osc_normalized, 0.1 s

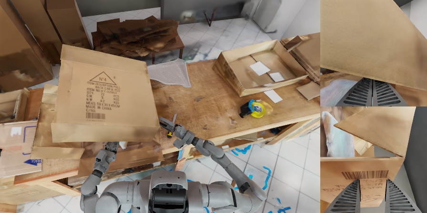R 471 34 244, 52 85 1, -1 -1 100, 61. L 361 305 243, 95 -29 -5, -29 -96 1, 0. Camera -106 42 1309, 55 0 -84, 3 -100 2

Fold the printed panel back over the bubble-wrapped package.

[0.000, 0.000, 0.000, 0.000, 0.000, 0.000, -0.01, 0.002, -0.007, -0.031, 0.010, 0.017, 0.005, 1.00]
